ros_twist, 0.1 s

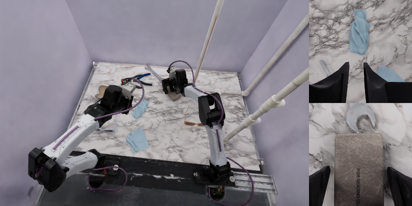R 564 -46 31, 66 46 -60, 57 -82 0, 88. L 288 173 194, 73 -34 -60, -43 -90 -1, 22. Camera -158 10 923, 54 3 -84, 9 -100 2

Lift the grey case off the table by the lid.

right_twist: {linear: {x: 0.000, y: 0.000, z: 0.000}, angular: {x: 0.00, y: 0.00, z: 0.00}}
right_gripper: {position: 0.048}
left_twist: {linear: {x: 0.000, y: 0.000, z: 0.000}, angular: {x: 0.00, y: 0.00, z: 0.00}}
left_gripper: {position: 0.024}
